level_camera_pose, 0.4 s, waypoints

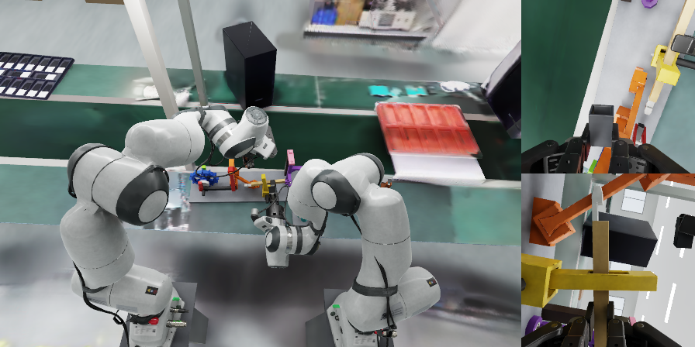R 81 1069 615, -3 -1 100, -18 -98 -2, 17. L -39 974 670, -12 97 20, 24 22 -94, 24. Camera 1185, 2 85 53, 100 -2 0
R520767404497499600482402498017 L490744417488597520524522406024

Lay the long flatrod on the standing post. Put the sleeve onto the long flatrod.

R523767403497500600485401499000 L490744417488597520524522406000
